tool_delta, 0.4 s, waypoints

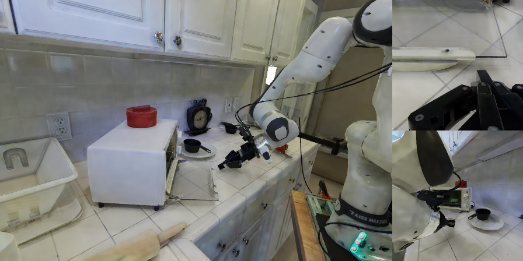R 135 405 742, -82 57 0, 0 1 100, 0. Camera 435, 2 31 95, 100 -6 0

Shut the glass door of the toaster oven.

R493514511499500500501
